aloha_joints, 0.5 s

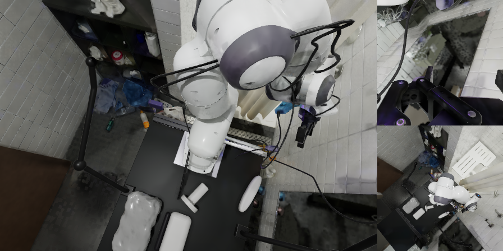R joints -94 -15 37 -158 -49 136 92, 93 -378 620, -54 -35 -77, 81 -46 -36, 84. Camera -220 14 1390, 29 9 -95, 31 -95 0
[-1.648, -0.267, 0.644, -2.760, -0.847, 2.370, 1.610, 1.00]

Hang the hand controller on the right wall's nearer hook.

[-1.929, 0.011, 0.403, -2.626, -0.610, 2.242, 1.494, 1.00]
